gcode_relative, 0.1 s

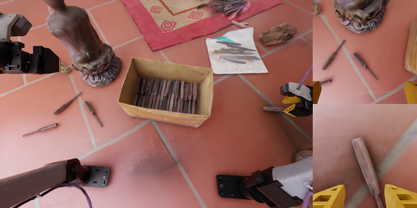R 306 -507 54, 5 29 -96, 95 -31 -4, 39. L 278 346 301, 45 -1 -89, 2 -100 2, 93. Camera 57 1 559, 42 6 -90, 6 -100 -4

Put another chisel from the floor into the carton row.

T1 G91 G1 X-0.1 Y0.1 Z-4.7 A0.0 B0.2 C0.0 S40.4
